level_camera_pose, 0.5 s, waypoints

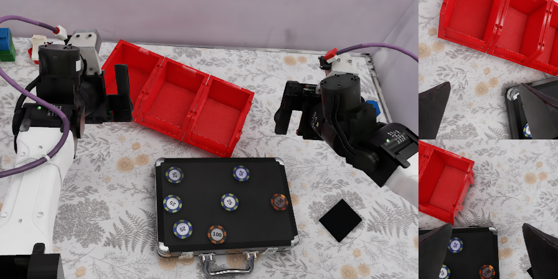R 306 643 441, -5 59 81, 100 2 5, 90. L -78 678 445, 25 62 74, 95 -30 -7, 91. Camera 868, 16 86 49, 98 -18 0
R576661360495559581600502505090 L481670361525562574595470493091

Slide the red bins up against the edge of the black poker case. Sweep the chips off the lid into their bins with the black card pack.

R583665352506577564599502489090 L485671370523566572597482485082
